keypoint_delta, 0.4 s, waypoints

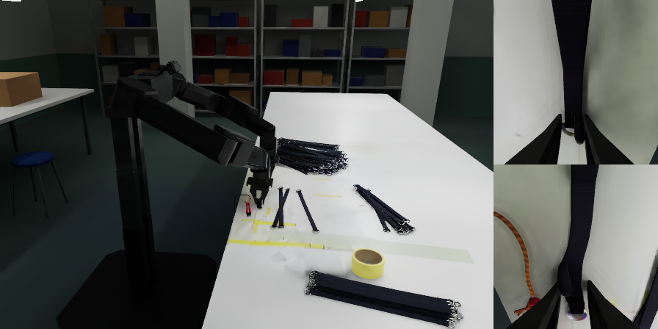R 52 679 1428, 0 100 1, 99 1 -14, 27. L 99 675 1689, 1 100 -1, -99 1 16, 23. Camera 691, 0 34 94, 100 0 0

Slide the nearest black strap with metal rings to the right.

R503496491489501498516499494 L496500517483500504517500500
